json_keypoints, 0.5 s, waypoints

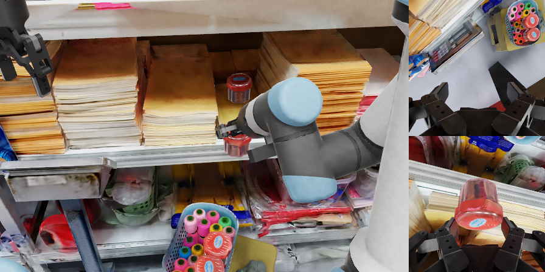R 407 -76 114, 68 13 -72, -24 97 -5, 64. L 333 312 315, -1 1 -100, -66 -75 0, 85. Camera -204 88 625, 75 -11 -65, -14 -99 0
{"right": {"points": [325.4, -92.1, 200.5, 416.7, -117.3, 115.7, 396.7, -35.5, 111.7]}, "left": {"points": [334.3, 311.1, 434.6, 297.9, 273.2, 314.6, 367.6, 351.7, 314.6]}}

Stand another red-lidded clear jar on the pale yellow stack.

{"right": {"points": [343.0, -107.9, 227.0, 427.6, -134.3, 143.1, 427.3, -90.0, 140.7]}}
